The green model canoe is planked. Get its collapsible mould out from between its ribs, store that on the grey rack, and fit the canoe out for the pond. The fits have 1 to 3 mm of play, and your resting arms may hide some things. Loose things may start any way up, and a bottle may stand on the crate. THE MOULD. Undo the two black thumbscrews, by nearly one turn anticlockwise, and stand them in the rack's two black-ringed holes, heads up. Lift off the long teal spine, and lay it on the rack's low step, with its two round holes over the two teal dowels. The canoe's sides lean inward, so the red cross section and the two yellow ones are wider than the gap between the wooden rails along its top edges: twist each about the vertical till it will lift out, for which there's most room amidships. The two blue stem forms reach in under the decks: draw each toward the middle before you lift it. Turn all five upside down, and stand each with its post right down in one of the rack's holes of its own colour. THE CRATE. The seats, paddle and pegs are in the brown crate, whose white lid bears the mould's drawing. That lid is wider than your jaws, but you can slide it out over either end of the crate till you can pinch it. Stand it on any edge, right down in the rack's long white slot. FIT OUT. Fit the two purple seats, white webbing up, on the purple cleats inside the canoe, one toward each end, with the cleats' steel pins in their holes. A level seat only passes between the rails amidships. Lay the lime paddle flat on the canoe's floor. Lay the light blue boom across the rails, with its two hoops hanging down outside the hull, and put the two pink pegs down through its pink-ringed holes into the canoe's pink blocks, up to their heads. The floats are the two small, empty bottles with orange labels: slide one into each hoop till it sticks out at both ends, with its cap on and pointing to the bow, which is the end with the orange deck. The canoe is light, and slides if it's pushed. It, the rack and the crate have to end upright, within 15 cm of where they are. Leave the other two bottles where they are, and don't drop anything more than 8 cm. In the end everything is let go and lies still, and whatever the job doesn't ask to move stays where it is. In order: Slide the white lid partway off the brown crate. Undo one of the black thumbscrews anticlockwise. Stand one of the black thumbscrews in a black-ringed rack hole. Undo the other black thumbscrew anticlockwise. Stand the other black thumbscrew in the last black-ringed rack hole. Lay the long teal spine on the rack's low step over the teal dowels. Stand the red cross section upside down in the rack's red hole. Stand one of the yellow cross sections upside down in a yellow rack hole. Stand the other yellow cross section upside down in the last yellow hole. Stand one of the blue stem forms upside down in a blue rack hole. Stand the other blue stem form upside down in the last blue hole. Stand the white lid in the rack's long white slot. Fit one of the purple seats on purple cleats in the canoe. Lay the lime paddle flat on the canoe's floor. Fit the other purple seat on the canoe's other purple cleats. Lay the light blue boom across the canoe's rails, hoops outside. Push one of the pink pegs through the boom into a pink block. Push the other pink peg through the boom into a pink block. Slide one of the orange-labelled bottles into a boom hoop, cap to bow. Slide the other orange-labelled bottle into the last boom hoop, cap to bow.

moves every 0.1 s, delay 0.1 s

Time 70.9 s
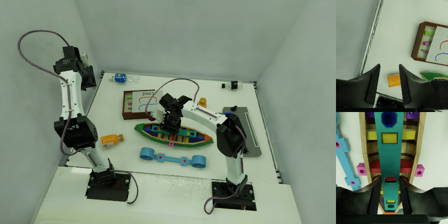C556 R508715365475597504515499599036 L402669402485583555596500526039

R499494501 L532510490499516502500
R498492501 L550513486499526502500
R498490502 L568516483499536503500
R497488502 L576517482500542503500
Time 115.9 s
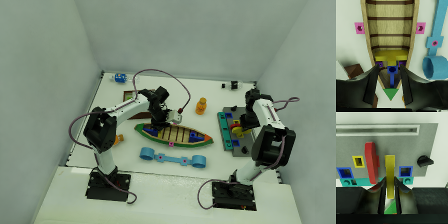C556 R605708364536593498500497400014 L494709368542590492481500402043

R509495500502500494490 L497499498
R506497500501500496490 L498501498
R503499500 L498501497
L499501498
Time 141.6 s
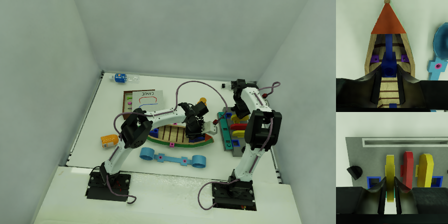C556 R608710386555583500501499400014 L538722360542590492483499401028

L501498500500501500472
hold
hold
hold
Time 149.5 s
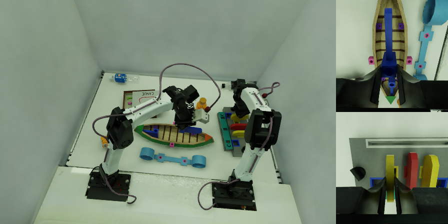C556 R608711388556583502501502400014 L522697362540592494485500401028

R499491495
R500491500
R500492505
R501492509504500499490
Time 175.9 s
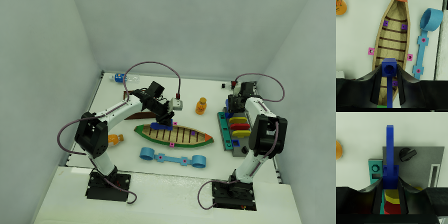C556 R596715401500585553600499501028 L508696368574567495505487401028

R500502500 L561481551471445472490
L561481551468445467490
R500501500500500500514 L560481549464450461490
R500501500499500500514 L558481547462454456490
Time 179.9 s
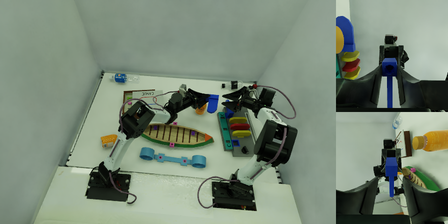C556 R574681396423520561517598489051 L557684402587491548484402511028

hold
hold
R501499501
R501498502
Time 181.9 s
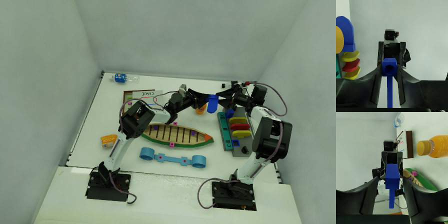C556 R566682400421519558517598491051 L557684402587491548484402511028

R499504499
hold
hold
hold
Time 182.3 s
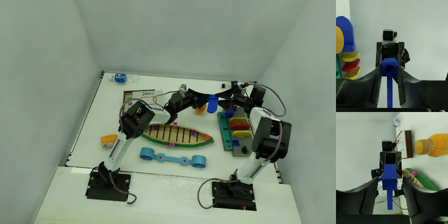C556 R566683400421519558516598490051 L557684402587491548484402511028

hold
R500500500500500500460
R500500500500500500460
R500500500500500500460
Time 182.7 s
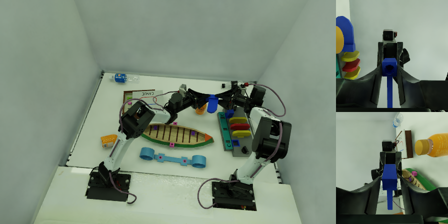C556 R566683400421519558516598489028 L557685402587491548484402511028

R500500500500500500473
R500499500500500500472
R500500500500500500472
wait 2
L499499500501500499522
L499499500501500499522
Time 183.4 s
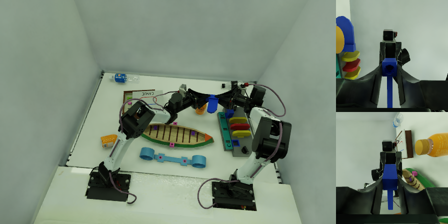C556 R566683400421519558516598489028 L557685402587491548484402511028

L499499500501500499521
L500501500
L500503500
L500503500
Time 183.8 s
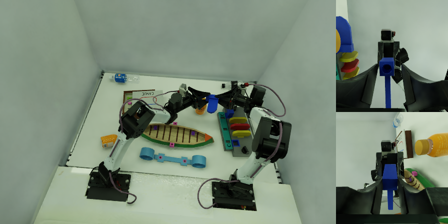C556 R566683400421519559516598489028 L557683402587489548483402509049

L500504500
L494505500
L487506501
R503496495501501496490 L476508501
R507492490501503492490 L466512500
R517485476502508481490 L465509502
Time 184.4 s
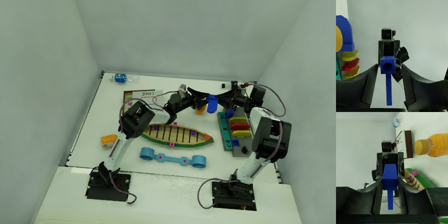C556 R566685400422521558517598488028 L554687401588491547484402511049

R527474463505512470490 L470497502
R537470451506512458490 L482486499
R544476445504510449490 L490485495
R546496443497504445490 L494489494
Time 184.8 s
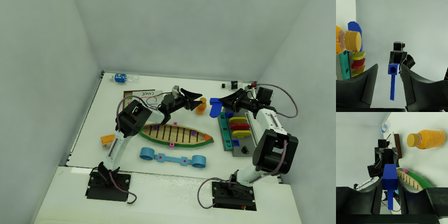C556 R571679390435537566540591489028 L547689404587491549484402511049

R546515440490500443490 L495493495
R546533436483493443490 L495495495
R547539433480489443490 L494496496
R547542434478482444490 L495495497
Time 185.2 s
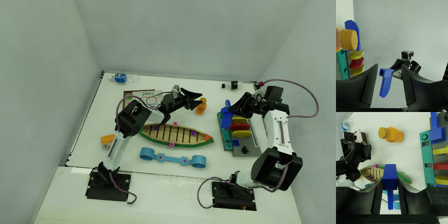C556 R582682376462568563579559483028 L547687403587490548483402510049

R547542436477477445490 L497495499
R538544447480478456490 L499498499
R530548456482482466490
R522543471489489478490 L500504500
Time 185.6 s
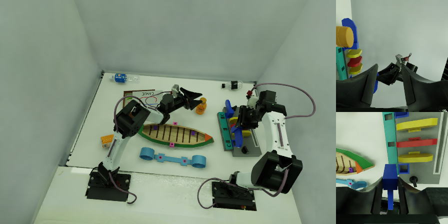C556 R592696360489591540599515493028 L546685402587489547483402510049

R516535486495493486490 L500503501
R512520499502496491490
R509511505505497494490
R507502506505498495490
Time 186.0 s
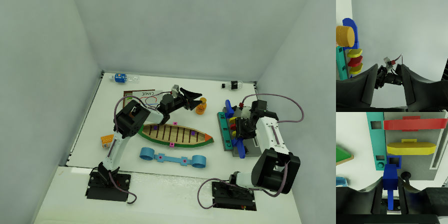C556 R596710354497595530600503499028 L546686402587490547483402510049

R506498505504499496490
R505495503503499497490
R504495501502499497490
R503495499502499498490
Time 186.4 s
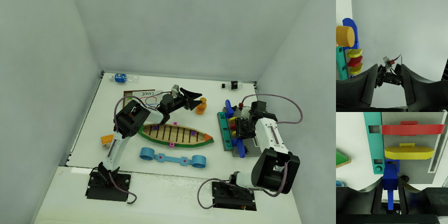C556 R596711355498595532600502500028 L546686402587490547483402510049

R503495499
R503495499
R502496499
R502497499
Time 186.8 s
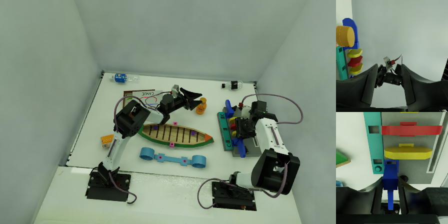C556 R597710355499594533600501501028 L546686402587490547483402510049

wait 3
R500502500
R500503501
R500505501
R500506501
R501507502
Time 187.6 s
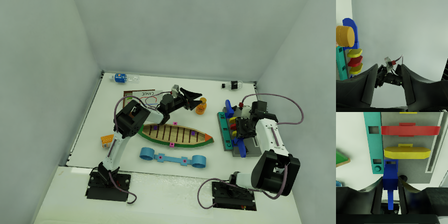C556 R597710355499594534600500501028 L546686402587490547483402510049

R501506502
R501506503
R501507502
R501506502
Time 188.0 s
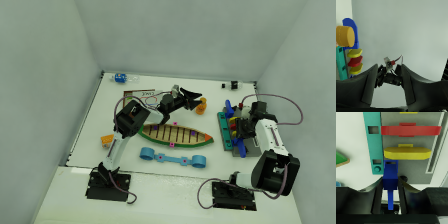C556 R597711355500594534600500502028 L546686402587490547483402510049

R501505502
R501504502
R500505502
R500504501
R500505501
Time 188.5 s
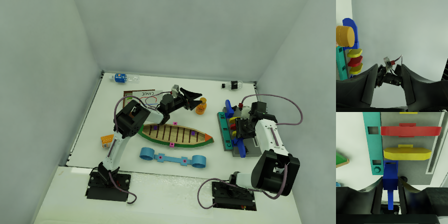C556 R597711355500594534600500502028 L546686402587490547483402510049

R500504500
R500503500
hold
hold
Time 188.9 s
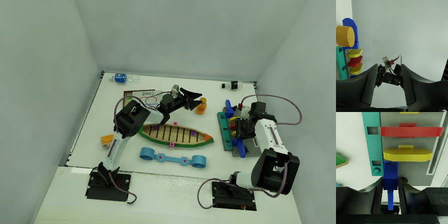C556 R597712355499594533600500502028 L546686402587490547483402510049

hold
R500501500
R500503500
R500503500
R500503500
hold
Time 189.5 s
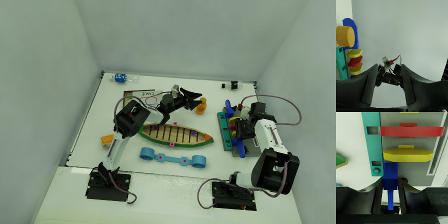C556 R597713355499594533600500502028 L546686402587490547483402510049

R500501501
R500502500
R500504500
R500505500
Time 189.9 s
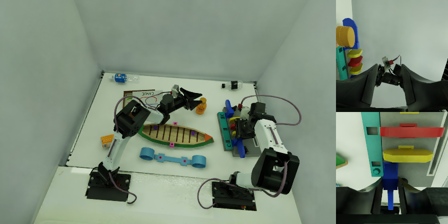C556 R597713355499594533600500502028 L546686402587490547483402510049

R500506500
R500504501
R500502501
hold
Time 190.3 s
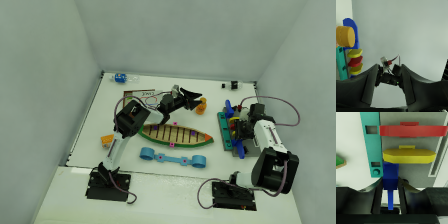C556 R597715355499594533600500502028 L546686402587490547483402510049

hold
hold
R500502501 L493498500500500504500
R500505501 L485496502500499507500
R500506501 L464493504502498517500
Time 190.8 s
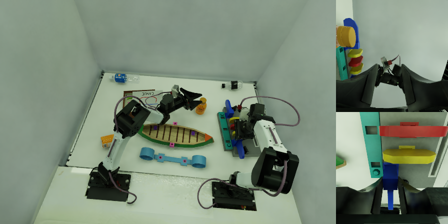C556 R597715355499594533600500502028 L546688403588493548485402512049

R500507501 L444485505505497525500
R500504501 L425481503507496533500
R500502501 L416484503508497538500
L414505499506498544495
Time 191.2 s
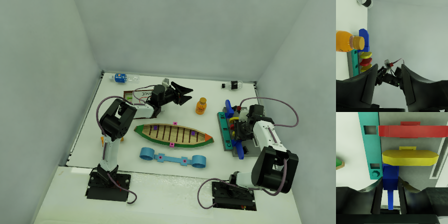C556 R597717355499594533600500502028 L526678410583508555506400505049

L415528496502498548495
R500500501501500499514 L416541495499499550495
R500500501501500499514 L416538495499499549500
R500499501501500499514 L414532495501499548500
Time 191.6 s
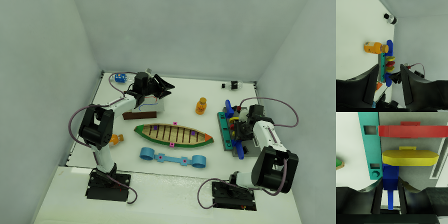C556 R597717355500594534600500502040 L500684414570540560546411505044

L412529496503499547500
L411530496504499547500
R500499498 L411532498504499547500
R500492498 L412533499504499546500
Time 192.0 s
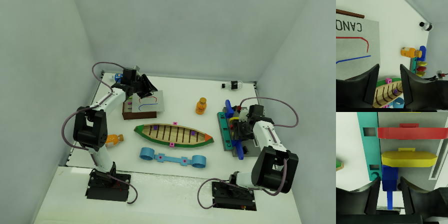C556 R597717356500594534600499501041 L478691416549560563574433507043

R500486498 L412532501505499545500
R500473498 L416531503506499543500
R500460500 L419535503505499542500
R500458503 L431538500503499537500
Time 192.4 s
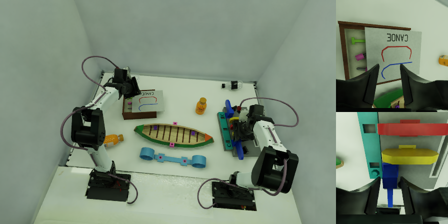C556 R597715355500595532600500501041 L453700419521571567594466507043

R500464501 L441535502503499532500
R498479495 L457526503503500524500
R498488494 L469521502502500518500
R499490496 L481514500501500512500
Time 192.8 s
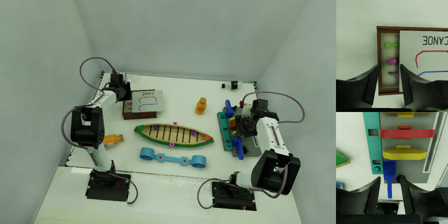C556 R597708356500594533600499501041 L437710420500572569599493508043

R500489499 L488509499501501508500
R500489501 L492508497500501505500
R500489502 L494509496499501504500
R500490502 L495510495499500503500
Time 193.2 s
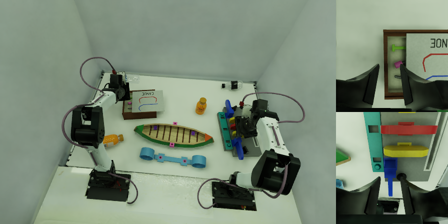C556 R597707355500595532600500501041 L435709421497571571600496507043

R500493501 L496510495499500503500
R500497500 L496509495499500503500
L497505497
hold
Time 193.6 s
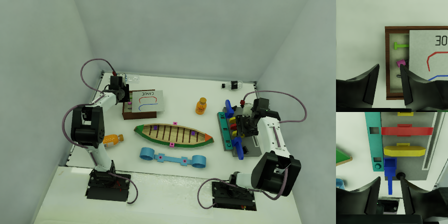C556 R597705355500594534600499501041 L434712420496571570600499507043

hold
hold
hold
hold
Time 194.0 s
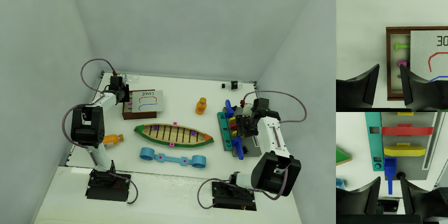C556 R597705355500594534600499501041 L434712420495571570600500507043

hold
L500504499
L500508499
L500513499
L499515501
L499516502
L499516503
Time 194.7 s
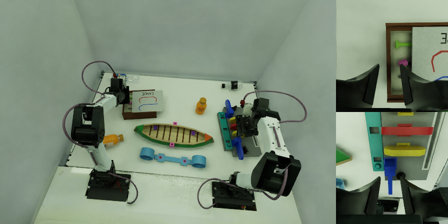C556 R597705355500594534600499501041 L434716419495571570600500507043

L499514503
L499511504
L499507503
L500503503
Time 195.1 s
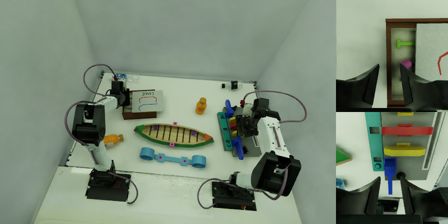C556 R597705355500594534600499501041 L433720419495572570600500507043

L500501502
L501501502
hold
hold
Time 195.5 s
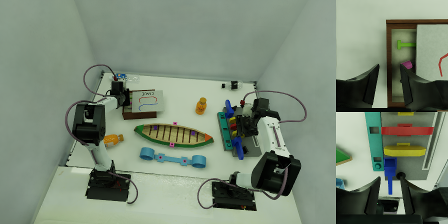C556 R597705355500594534600499501041 L433720420495571570600500507043

hold
hold
hold
hold
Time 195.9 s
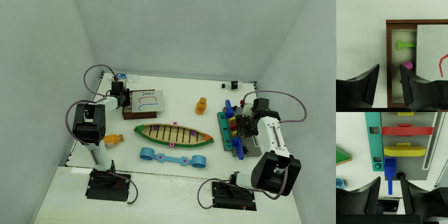C556 R597705355500594534600499501041 L433721420495571570600500507043

hold
hold
L500499500500499499460
L500499500500499499460
L500499500500499499470
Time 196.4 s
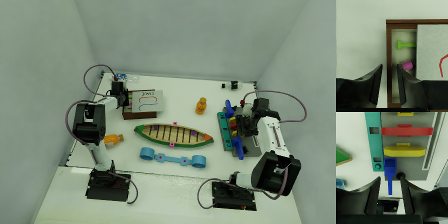C556 R597705355500594534600499501041 L433721420495571570600500507010

L500499500500500499490
L500500500500500499490
L500499500500500499490
L499500497
L498500493
L497500488
L496500484
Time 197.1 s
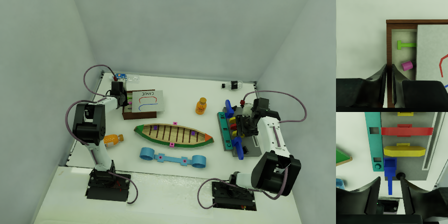C556 R597705355500594534600499501041 L433721420495570571600500507010

L495500480
L495500476497500500490
L494500473496500500490
L495500472495500501490
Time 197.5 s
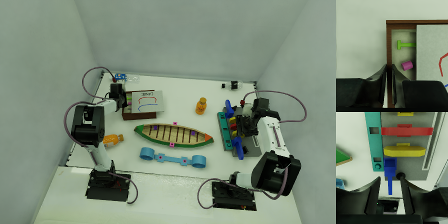C556 R597705355500594534600499501041 L432720417495568573600499508010

L495500472495500501490
L496501472495500501490
L496500472495501500490
L496500471495501500490
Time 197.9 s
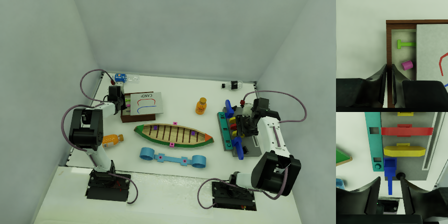C556 R597705355500594534600499501041 L431721413494568573600499509010

L497500472495501500490
L498500474495502500490
L499500479495502500490
L500500483496502500490
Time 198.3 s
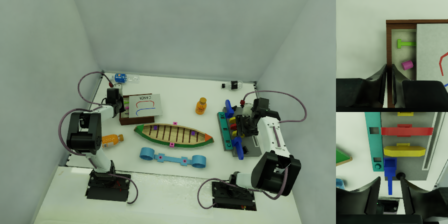C556 R597705355500594534600499501041 L429721409494569572600499510010

L501500486496502500530
L502500486496502500530
L502499487496502500527
L502496492
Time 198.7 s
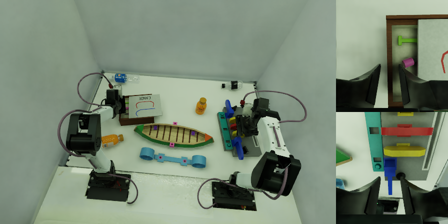C556 R597705355500594534600499501041 L429722407494571571600499509038

L501495495
L501496498
hold
L500495500
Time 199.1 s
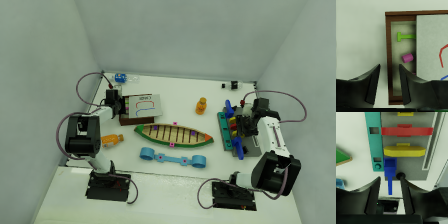C556 R597705355500594534600499501041 L429720405495571570600499508039

L500488501
L500476501
L500464504
L500461508503500500500
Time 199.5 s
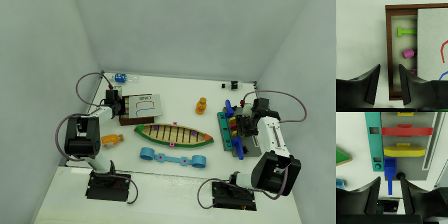C556 R597705355500594534600499501041 L429719403495574567600500508039

L500464510504500500500
L500478507
L500488505
L500491506
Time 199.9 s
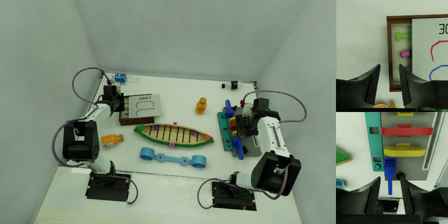C556 R597705355500594534600499501041 L429712403495572569600499508039

L500489509
L500488510503500500500
L500487510504500500500
L500489510504500500500
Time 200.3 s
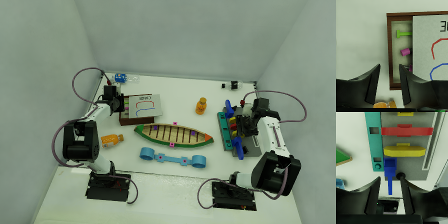C556 R597705355500594534600499501041 L429712403495573568600500508039

L500494507
L500497504
L500498503
L500498503
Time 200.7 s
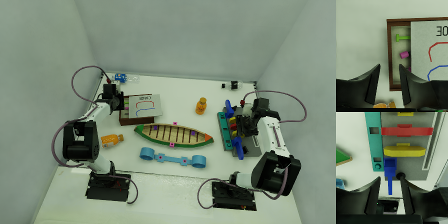C556 R597705355500594534600499501041 L429710405495572569600499508039

L500499503
L500499502
hold
hold
hold
